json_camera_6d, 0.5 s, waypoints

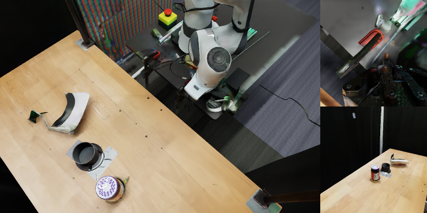R 167 -61 913, 0 22 98, 100 2 0, 7. Camera 785, 1 -45 -89
{"arm": {"position": [0.167, -0.061, 0.913], "rotation": [0.021, -0.975, 0.220, 1.000, 0.021, -0.003], "gripper": 0.007}}

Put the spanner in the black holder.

{"arm": {"position": [0.169, -0.095, 0.846], "rotation": [0.021, -0.977, 0.214, 1.000, 0.020, -0.006], "gripper": 0.000}}
